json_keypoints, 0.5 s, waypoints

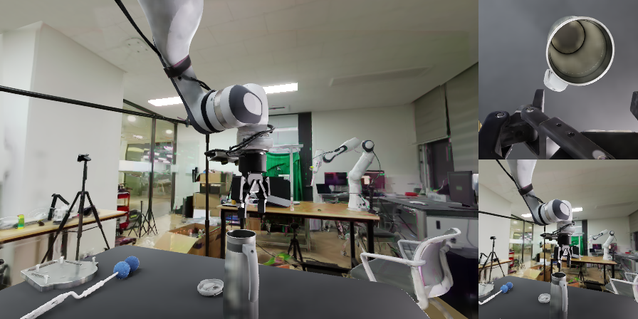R 581 -135 283, 0 0 -100, 97 -23 0, 87. Camera 83 -318 386, 91 41 9, 41 -91 1
{"arm": {"points": [581.2, -135.3, 402.7, 528.4, -122.7, 283.0, 633.0, -147.1, 282.5]}}

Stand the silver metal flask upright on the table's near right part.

{"arm": {"points": [583.9, -114.1, 341.2, 531.3, -101.5, 221.3, 635.7, -126.1, 221.0]}}
